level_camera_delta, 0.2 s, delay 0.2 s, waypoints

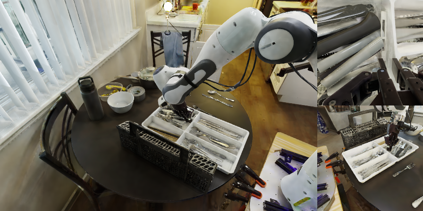R 159 680 682, 48 88 -6, 69 -41 -59, 16. Camera 731, -1 64 77, 100 1 0

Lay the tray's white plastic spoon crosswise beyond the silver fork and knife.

R504506502501499502500
